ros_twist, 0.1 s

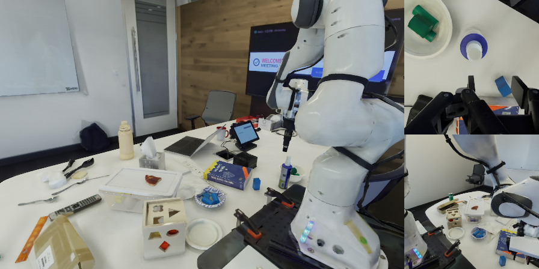R 313 -419 243, 1 -2 -100, -36 93 -2, 48. Camera -99 561 659, 68 -64 -34, -67 -74 3

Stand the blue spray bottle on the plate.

twist: {linear: {x: -0.020, y: -0.037, z: -0.005}, angular: {x: 0.03, y: -0.04, z: -0.01}}
gripper: {position: 0.048}
